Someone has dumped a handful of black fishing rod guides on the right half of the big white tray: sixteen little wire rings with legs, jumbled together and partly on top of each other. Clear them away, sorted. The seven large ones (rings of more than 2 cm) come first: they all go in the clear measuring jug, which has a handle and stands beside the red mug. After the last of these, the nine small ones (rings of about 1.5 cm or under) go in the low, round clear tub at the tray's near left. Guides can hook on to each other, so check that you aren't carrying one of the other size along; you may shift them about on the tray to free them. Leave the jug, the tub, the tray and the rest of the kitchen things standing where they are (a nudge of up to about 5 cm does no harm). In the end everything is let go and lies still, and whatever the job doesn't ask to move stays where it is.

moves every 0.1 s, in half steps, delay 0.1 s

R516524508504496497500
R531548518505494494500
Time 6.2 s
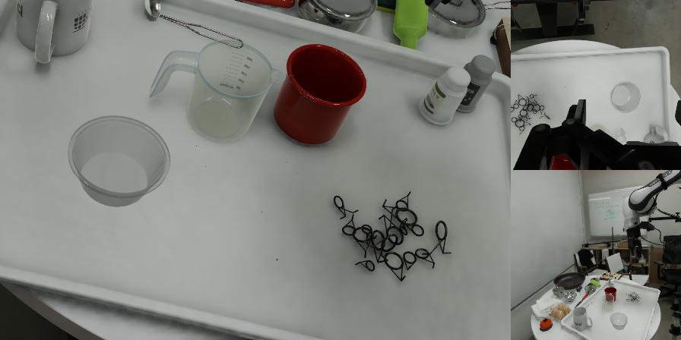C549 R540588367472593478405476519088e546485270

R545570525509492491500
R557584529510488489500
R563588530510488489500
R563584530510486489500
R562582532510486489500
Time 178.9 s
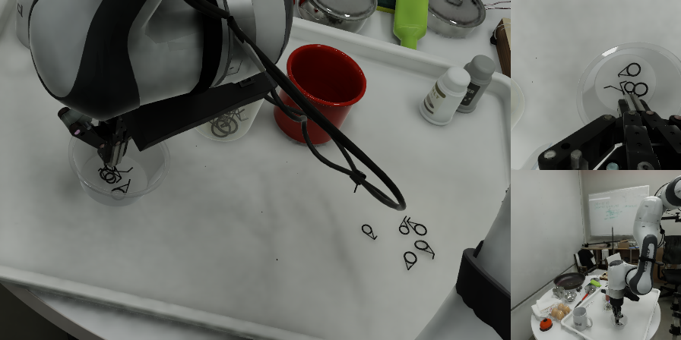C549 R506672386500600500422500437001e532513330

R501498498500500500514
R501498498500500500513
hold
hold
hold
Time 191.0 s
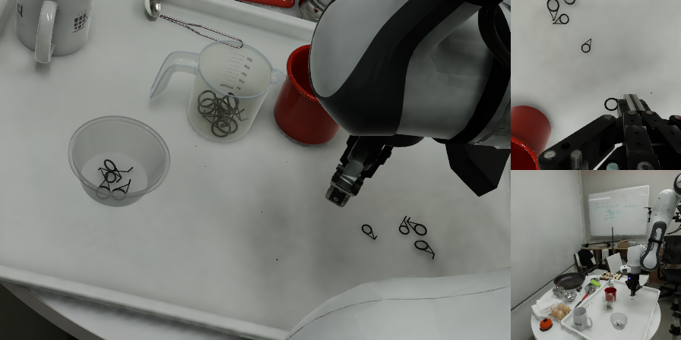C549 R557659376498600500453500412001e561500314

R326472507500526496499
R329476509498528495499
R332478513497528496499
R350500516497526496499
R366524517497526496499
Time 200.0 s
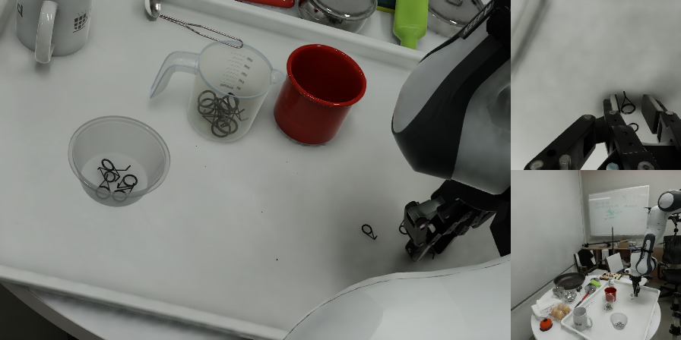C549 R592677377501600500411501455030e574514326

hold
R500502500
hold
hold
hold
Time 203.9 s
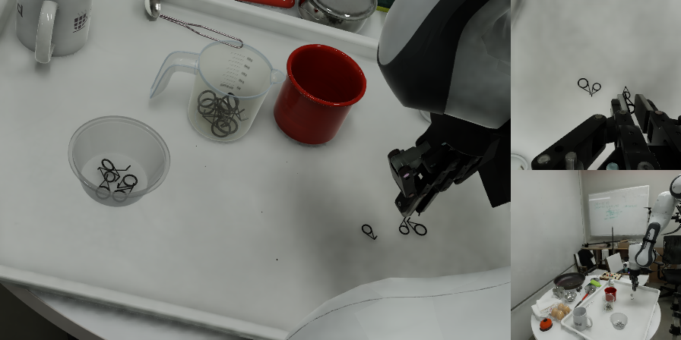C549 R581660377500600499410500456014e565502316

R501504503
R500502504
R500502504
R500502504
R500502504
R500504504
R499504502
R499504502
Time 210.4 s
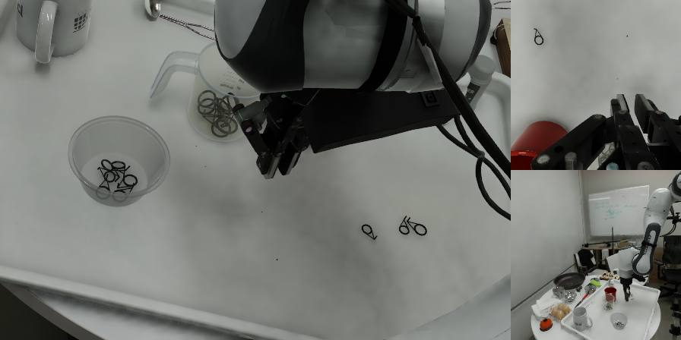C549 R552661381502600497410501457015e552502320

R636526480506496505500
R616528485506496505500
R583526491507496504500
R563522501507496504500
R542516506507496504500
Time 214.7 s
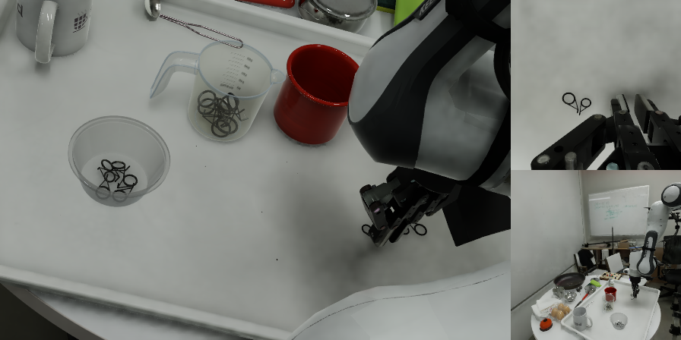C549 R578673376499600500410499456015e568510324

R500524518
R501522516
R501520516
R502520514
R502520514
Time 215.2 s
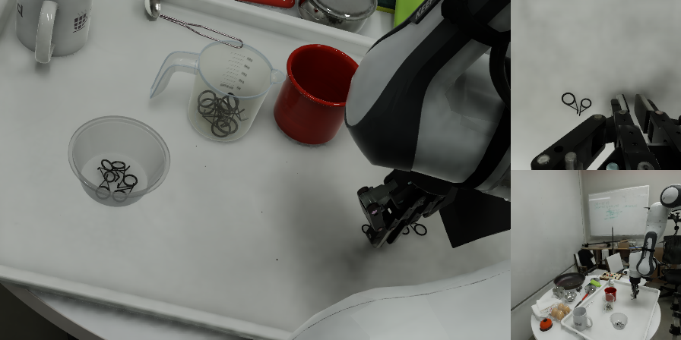C549 R578674376499600500410499456015e568511326

R500518513
R500514509
R500508504
hold
hold
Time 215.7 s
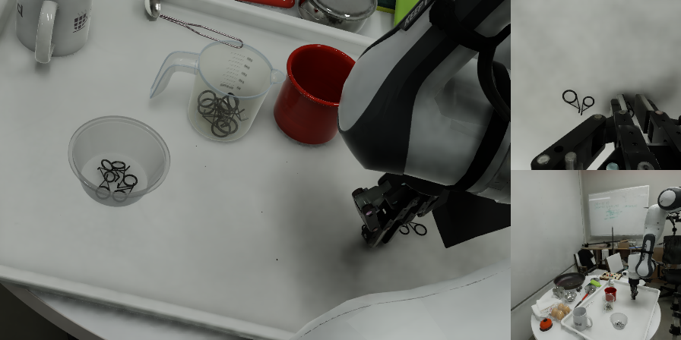C549 R578676378500600500411500455015e567513328

R501496498500502500485
R500496500500502500485
R498494499500502500487
R499494497
R499488497
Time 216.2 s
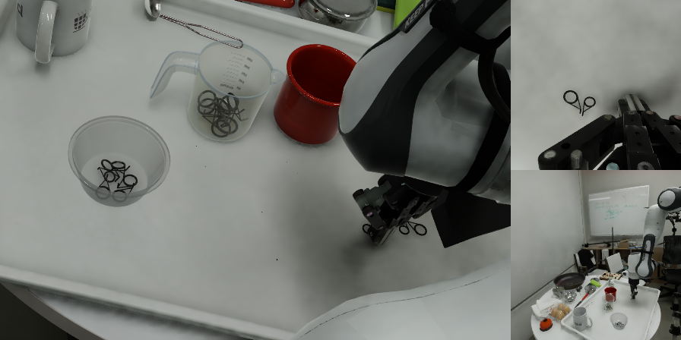C549 R578676378500600500410500456001e567513328

R499482497
R499470497
R497458496
R488440494
R477426488
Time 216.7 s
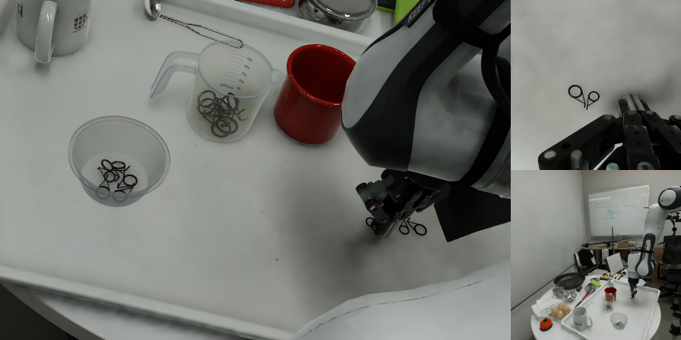C549 R579674380501600502410502456001e566511326

R455414486
R439406482
R449426481
R465450476
R480472474495500502499
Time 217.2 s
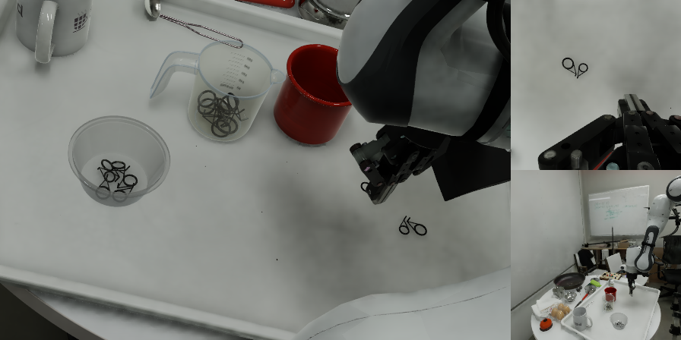C549 R572662382501600503411502455001e563504320

R489486474495502502499
R492492476495502502499
R492492480495502502499
R493490483
R494490490
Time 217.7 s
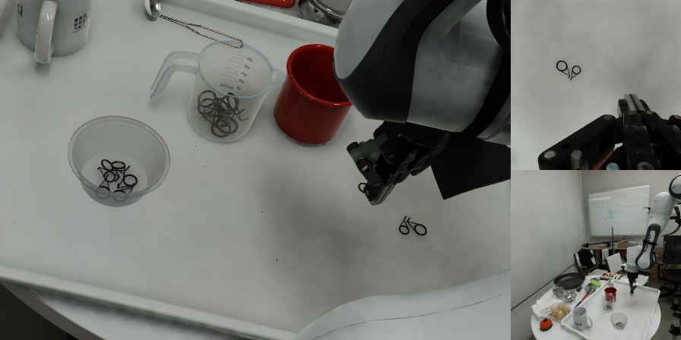C549 R572661379501600501410501456001e561502318

R496492495
R498496499
hold
hold
hold
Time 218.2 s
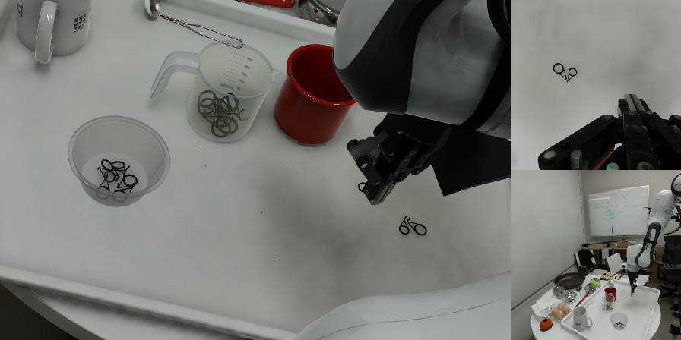C549 R571660378501600500410501456001e561501316

hold
hold
hold
hold
hold
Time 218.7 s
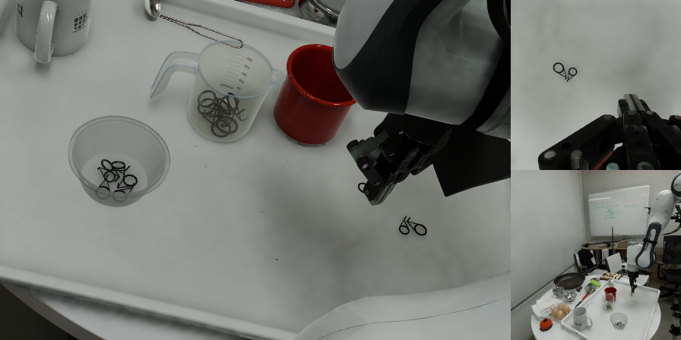C549 R571660378500600500410500456001e561501316

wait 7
R501500503
R502500505
R502500505
hold
hold
hold
hold
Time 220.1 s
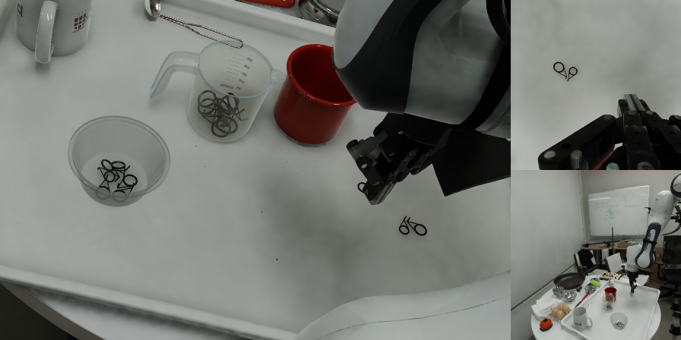C549 R571660379500600500410500456001e560501317

hold
R470494501500494500499
R440488503500490500499
R394482504500482500499
R359474504500476500499
R337470502500476500499
R328466497498476499499
R331468492499474497499
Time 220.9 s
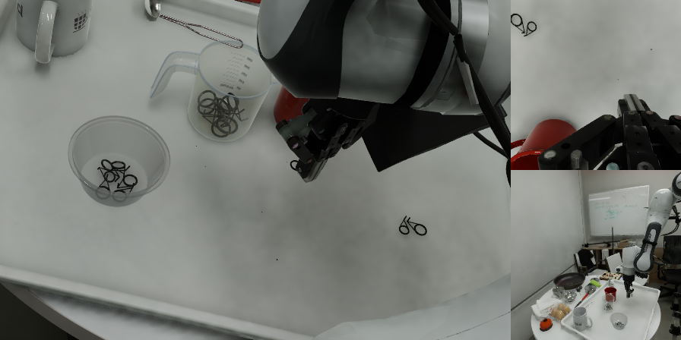C549 R546659382499600501418499442001e552501318

R337472493499474497499
R343476496500474496499
R344480501498474495499
R368506502498476495499
R392532505498480495499
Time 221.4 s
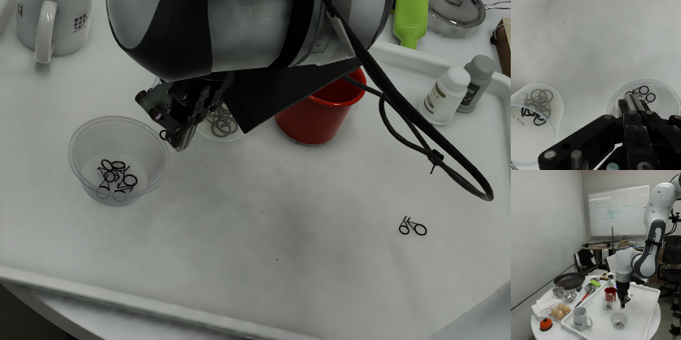C549 R514656382498600501431499428001e541501319

R437558504500484496499
R471576503497488496499
R495572509499492497499
R501564512
R501548512
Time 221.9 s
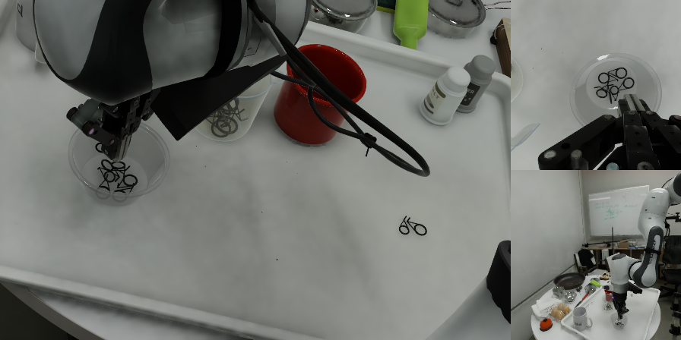C549 R507666381500600498437498422001e536507325

R497536510
R494520508
R494510508
R495502506
R495498506
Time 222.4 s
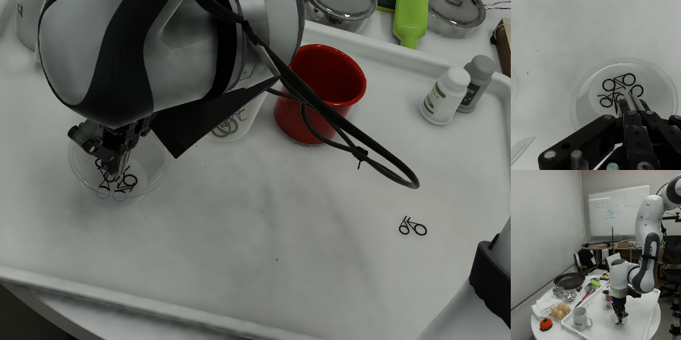C549 R507671382500600498438498422001e535511329

R495498504
R496498503
hold
hold
hold
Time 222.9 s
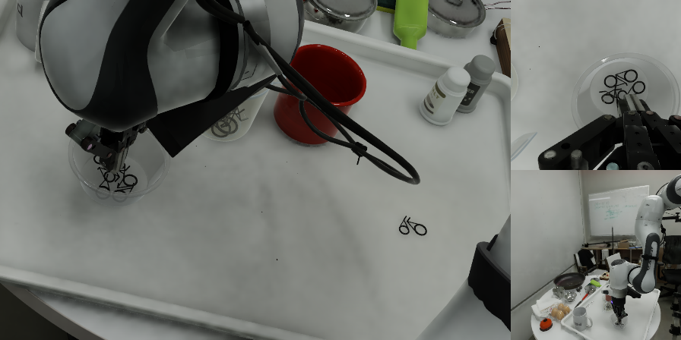C549 R506670383500600500438500422001e535511329

hold
hold
hold
R502500496500500500514
R501500498500500500507
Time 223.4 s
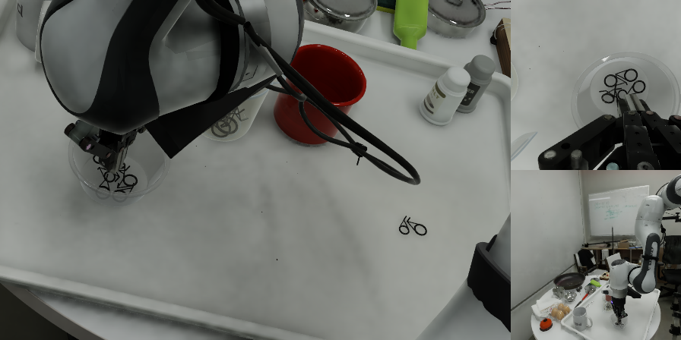C549 R506671383500600500437500422002e534511329

R501500498500500500505
hold
hold
hold
R500474500500498500522
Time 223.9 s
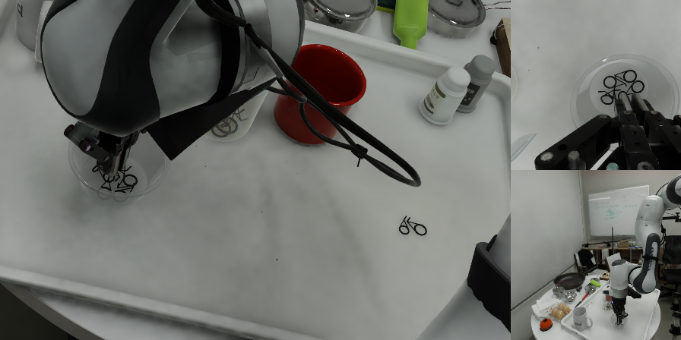C549 R506671383500600500437500422007e535510328

R500452500500496500522
R522418500500490500519
R547388497500484500511
R606406491496478498500
R655436487496476498500
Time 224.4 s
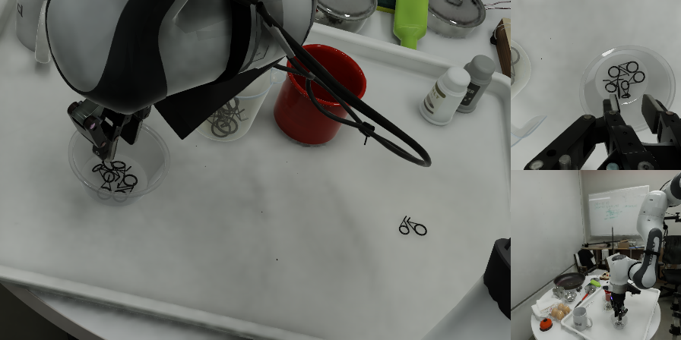C549 R508663385499600502441502419030e538507325

R684472482495476497500
R690498480494474499500
R684508484495472502500
R677510492496472503500
R676512498499472502500
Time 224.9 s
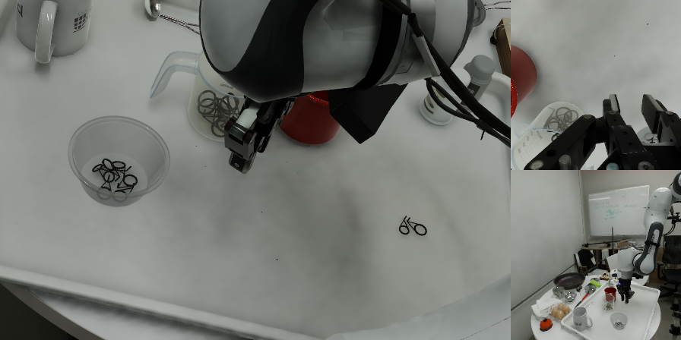C549 R545659383501600500453501412030e554502319

R673518501501472503500
R671526504501470503500
R671532509500470504500
R650534514500474504500
R629534516500476504500
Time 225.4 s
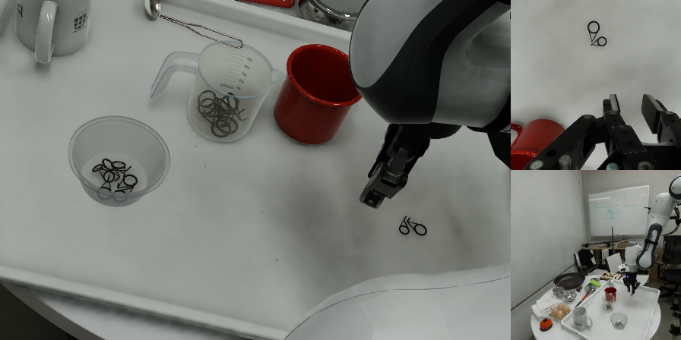C549 R578662381501600500466501406030e568504317

R594528519501480503500
R567524519501484503500
R545518517501486503500
R535512516498488504500
R525508513498490504500
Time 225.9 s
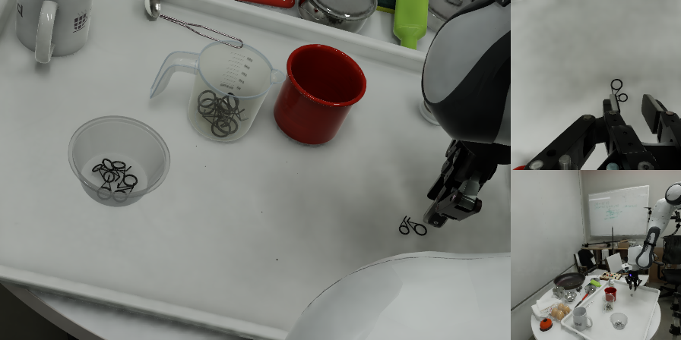C549 R591666382501600501473501404030e577508318

R517506511498492504500
R509504509498494504500
R505502507498494504500
R505500507498496504500
R505500507
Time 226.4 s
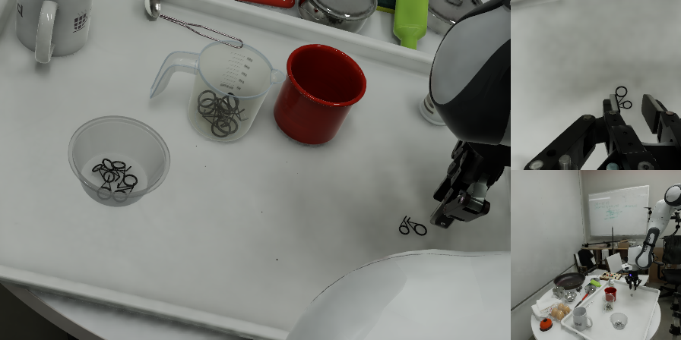C549 R593666383501600501475501403030e578509318

R507502504
R505502503
hold
hold
R496500500
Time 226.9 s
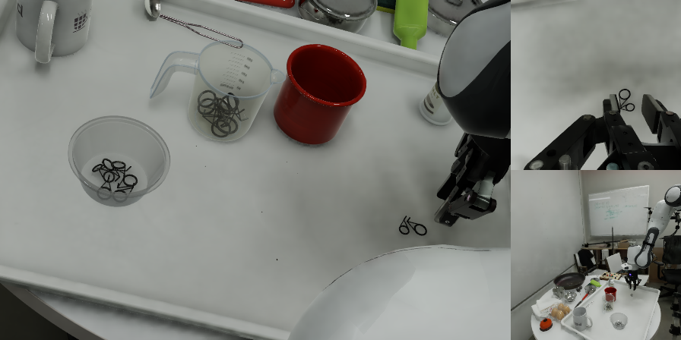C549 R594667384500600500476500403030e580510318

R496498498
hold
hold
hold
hold
hold
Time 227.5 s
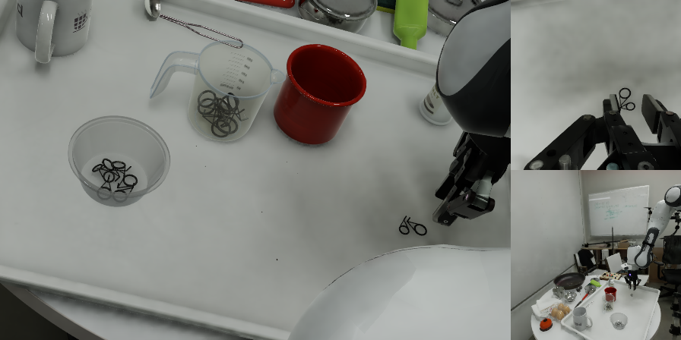C549 R594667384500600500476500403030e580510318

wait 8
R497514496
R496528495
R496530498
R499538502
R501540507
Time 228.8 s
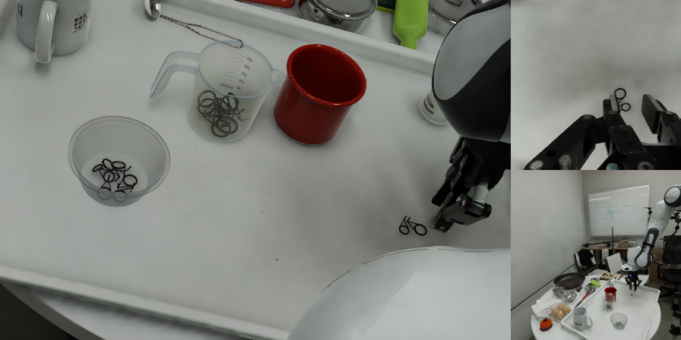C549 R593669382499600498476498403030e580511319

R503538511
R503536515
R504536518
R506530519505500498500
R508530520505500498500
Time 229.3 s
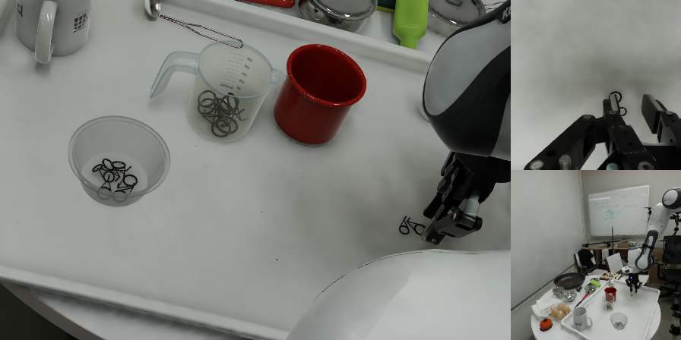C549 R592672381499600498477498403030e580513321

R508530520506500496500
R508528520506500496500
R508528520505500498500
R506526519
R508524520
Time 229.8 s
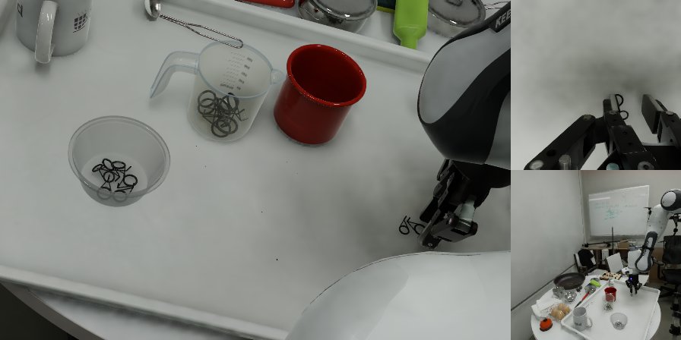C549 R592674381499600498477498403030e580514323

R508524520505500498500
R507522517505500498500
R507520517506500496500
R507518517506500496500
R507518517506500496500
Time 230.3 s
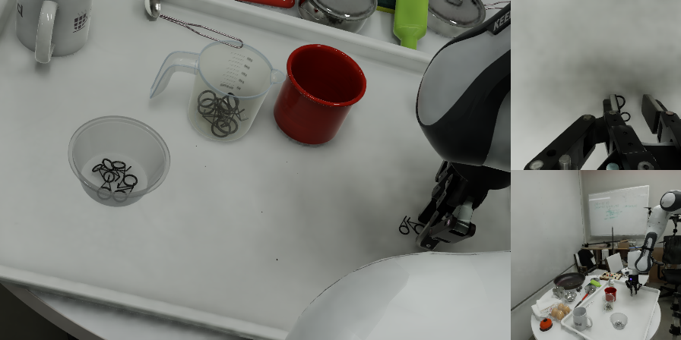C549 R592675381499600498477498403030e580515323

R507518517
R504516513
R503512511
R501508507
R502502505
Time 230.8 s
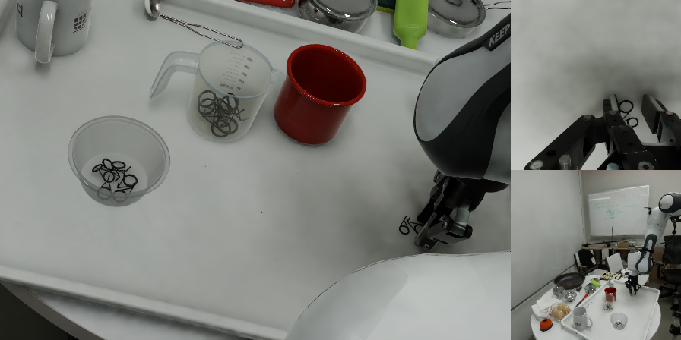C549 R593677383500600501477501403030e581517325

R500500500
hold
hold
hold
R499500497500500500470
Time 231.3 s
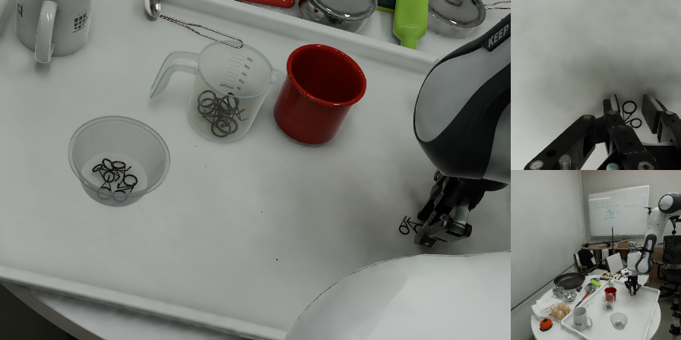C549 R593677383500600501477501403030e581517325

R499500497500500500470
R497496496500500500473
R498494495499500502483
R498494495499500502486
R498494495499500502486
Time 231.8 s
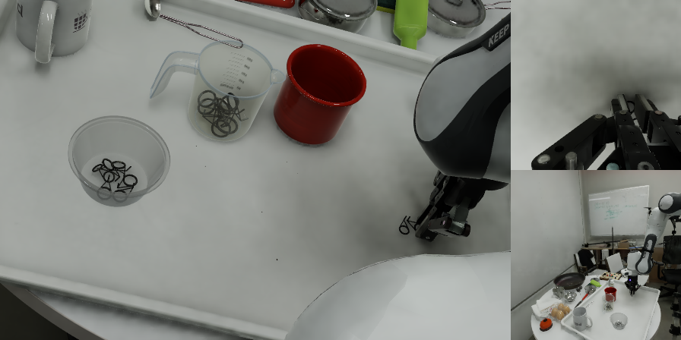C549 R593677384500600501477501403014e581517325

R498494495499500502486
R498494495
R498494495
R498494495
R498494495
R498494495
R498496495
R498496495
R498496495
